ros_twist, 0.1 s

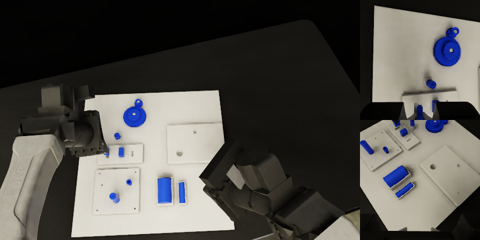R 263 -140 92, 51 37 -77, 58 -81 -1, 39. L 460 102 47, 30 -33 -90, -23 -94 26, 7. Camera 146 -5 777, 42 -12 -90, -29 -96 0

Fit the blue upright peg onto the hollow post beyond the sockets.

right_twist: {linear: {x: -0.005, y: -0.001, z: 0.001}, angular: {x: 0.00, y: 0.00, z: 0.00}}
right_gripper: {position: 0.039}
left_twist: {linear: {x: -0.003, y: -0.004, z: 0.017}, angular: {x: -0.01, y: 0.00, z: 0.05}}
left_gripper: {position: 0.000}
